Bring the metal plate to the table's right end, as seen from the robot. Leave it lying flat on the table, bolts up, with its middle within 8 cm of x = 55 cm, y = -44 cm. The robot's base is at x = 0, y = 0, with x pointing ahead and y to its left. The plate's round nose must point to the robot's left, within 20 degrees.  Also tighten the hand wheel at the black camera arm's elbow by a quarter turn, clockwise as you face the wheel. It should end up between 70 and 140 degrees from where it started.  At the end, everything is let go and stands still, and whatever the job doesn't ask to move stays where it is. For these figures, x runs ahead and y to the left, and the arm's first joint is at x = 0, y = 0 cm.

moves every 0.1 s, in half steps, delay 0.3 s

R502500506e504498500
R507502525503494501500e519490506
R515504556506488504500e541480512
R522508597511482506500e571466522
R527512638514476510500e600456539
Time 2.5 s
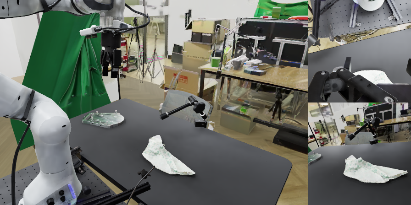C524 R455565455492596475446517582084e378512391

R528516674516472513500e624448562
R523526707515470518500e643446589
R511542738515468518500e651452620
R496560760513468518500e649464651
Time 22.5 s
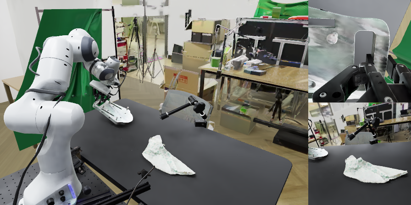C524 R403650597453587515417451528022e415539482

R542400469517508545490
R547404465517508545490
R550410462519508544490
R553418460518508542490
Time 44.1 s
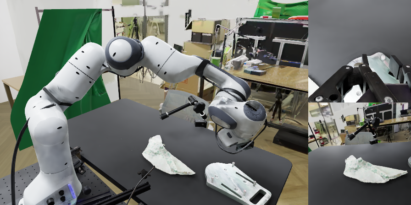C524 R584642459509576565594514470037e472540440

R471430592558476484500
R472432590558476484500
R476438588558476484500
R480446587556476485500
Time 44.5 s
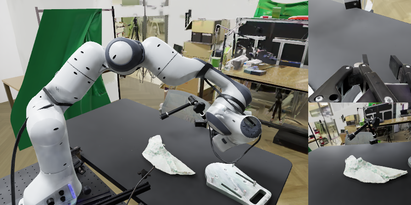C524 R577638473503556583598513488037e473540436

R485456585556476485500
R492462585556476485500
R498468580553478486500
R507472570545480489500
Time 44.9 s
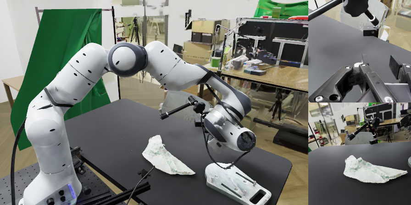C524 R569635487493534594600507505037e476543434

R513472557540484491500
R520468535529490493500
R523466528522494496500
R523464521518496497500
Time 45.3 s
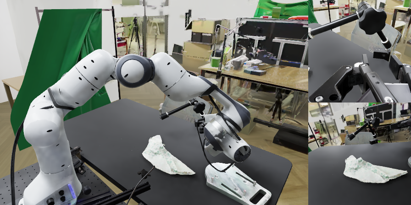C524 R564636499484516597599499516037e480551434

R523462521516496498500
R522464519515498499500
R522466517515498499500
R521466516515498499500
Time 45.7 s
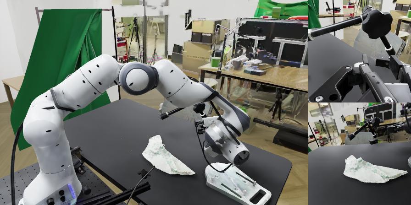C524 R563637503481511598598496520037e482556434

R521468516513498499500
R521468516513500499500
R523466510511500500500
R524466506511500500500
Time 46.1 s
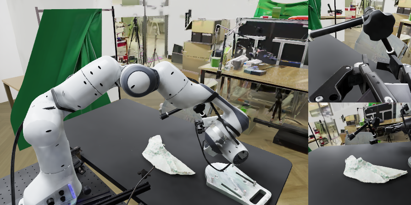C524 R563638506479509597598495521037e483558435

R524464502509502501500
R524462502509502501500
R524462502509502501500
R524462502509502501500
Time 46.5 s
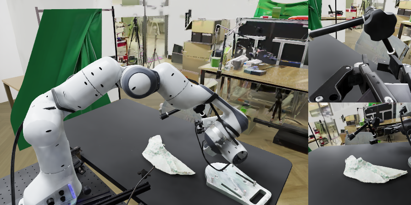C524 R563638507479508597598495521037e483559435

R521468498507500502500
R514478497
R509488496
R504498499
